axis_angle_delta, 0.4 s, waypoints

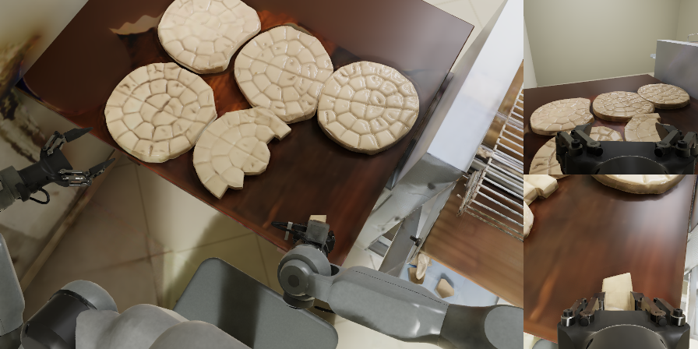R 414 -26 45, 49 10 -86, 28 -96 5, 34. L 293 451 236, 89 -36 -28, -37 -93 1, 89. Camera 133 -38 1217, 27 16 -95, 51 -86 0

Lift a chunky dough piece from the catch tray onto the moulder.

right position: -0.1 -0.1 -2.0; rotation: -0.58 0.80 -0.14 0.8; gripper: 6.0
